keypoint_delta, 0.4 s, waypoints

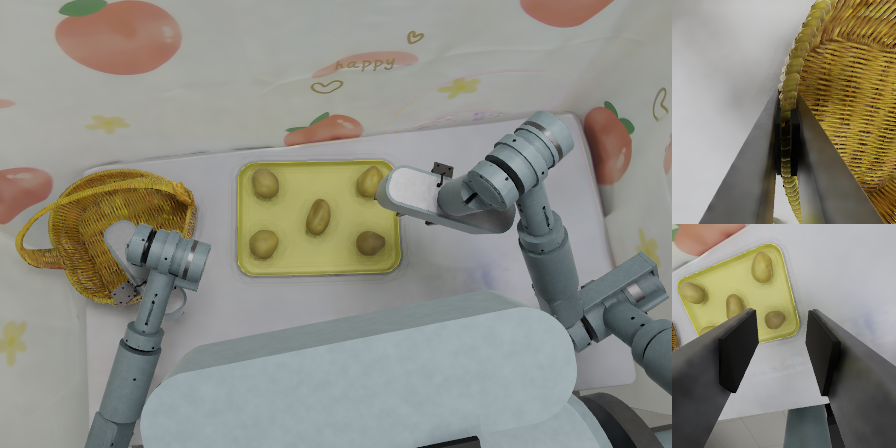R 120 829 208, -10 98 17, 96 14 -25, 38. L -322 995 110, -26 96 -8, -62 -10 78, 4. Camera 1058, 0 98 22, 100 0 0

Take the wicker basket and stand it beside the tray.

R498499501504502497495500499 L501503500480496529521503475
